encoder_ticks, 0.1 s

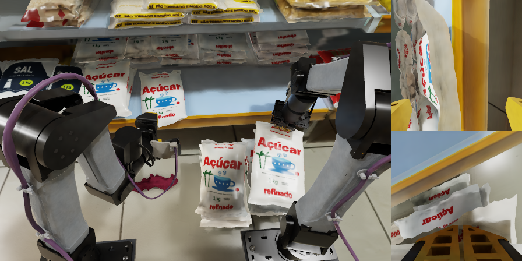R joints -14 108 60 -33 1 11, 338 -314 -2, 15 -6 -99, -42 -91 -1, 0. L joints -26 114 15 77 -4 80, 336 80 21, 86 -34 -38, -41 0 -91, 79. Camera -49 -7 603, 54 -4 -84, -7 -100 1
1894,3277,2734,1673,2060,2174,0,1751,3345,2216,2919,1998,2953,79

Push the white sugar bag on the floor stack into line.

1905,3263,2702,1620,2060,2185,0,1751,3345,2216,2919,1998,2953,78
